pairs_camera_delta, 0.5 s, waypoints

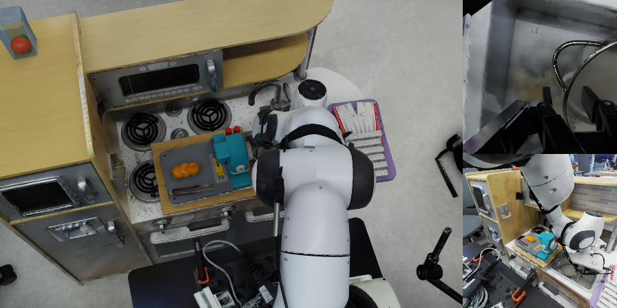R 194 -13 1633, 0 42 91, -90 39 -18, 34. Camera 1462, 0 -42 -91

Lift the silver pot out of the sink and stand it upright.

position x=+0 y=-1 z=+9 rotation rx=+0.0 ry=+0.3 rz=+0.2 grip=-34
